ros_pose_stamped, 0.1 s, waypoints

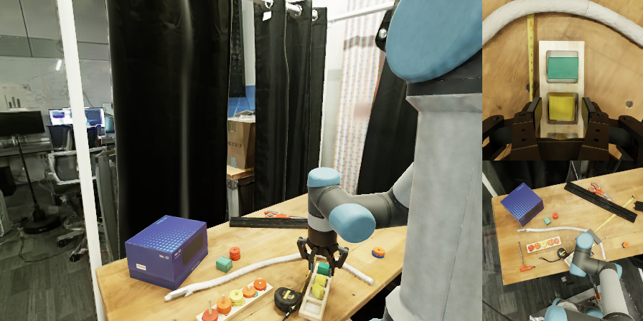R 365 -119 52, 5 -14 -99, -94 -33 0, 41. Camera 53 473 536, 71 -66 -25, -69 -73 -3
pose: {position: {x: 0.3652, y: -0.1187, z: 0.0521}, orientation: {x: 0.813, y: -0.578, z: 0.060, w: 0.044}}
gripper: {position: 0.0409}

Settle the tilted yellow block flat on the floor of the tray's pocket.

pose: {position: {x: 0.3647, y: -0.1168, z: 0.0470}, orientation: {x: 0.814, y: -0.574, z: 0.070, w: 0.052}}
gripper: {position: 0.0411}
